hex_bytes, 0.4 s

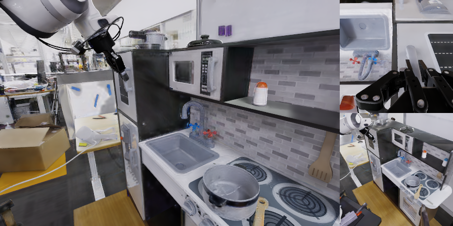R -176 57 654, 40 88 25, -53 0 85, 18. Camera 323, -1 30 95, 100 2 0

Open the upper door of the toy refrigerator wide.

A508A26C394A83BA74FED
